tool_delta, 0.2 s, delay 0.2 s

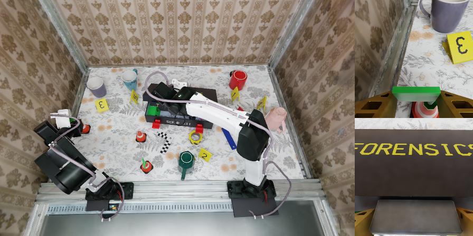R 2 719 499, 7 77 64, 99 -1 -11, 70. L -494 802 450, -14 50 85, 99 1 16, 35. Camera 901, -1 86 51, 100 1 0

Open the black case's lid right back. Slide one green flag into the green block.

R569500490501518503497 L500500500500500500491
